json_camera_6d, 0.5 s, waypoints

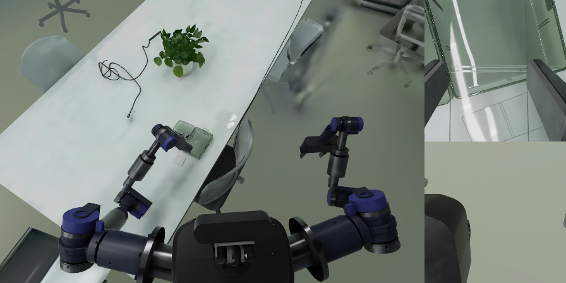R 502 72 1274, 3 45 89, 100 -6 -1, 90. L -133 16 1338, 30 20 93, 71 60 -37, 51. Camera 1286, -2 -47 -88
{"right": {"position": [0.502, 0.072, 1.274], "rotation": [-0.047, -0.890, 0.454, 0.998, -0.056, -0.007], "gripper": 0.090}, "left": {"position": [-0.133, 0.016, 1.338], "rotation": [0.630, -0.776, -0.036, 0.714, 0.597, -0.366], "gripper": 0.051}}

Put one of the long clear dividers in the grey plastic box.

{"right": {"position": [0.504, 0.073, 1.274], "rotation": [-0.046, -0.889, 0.456, 0.998, -0.056, -0.008], "gripper": 0.090}, "left": {"position": [-0.092, -0.029, 1.333], "rotation": [0.451, -0.892, -0.026, 0.857, 0.441, -0.267], "gripper": 0.044}}
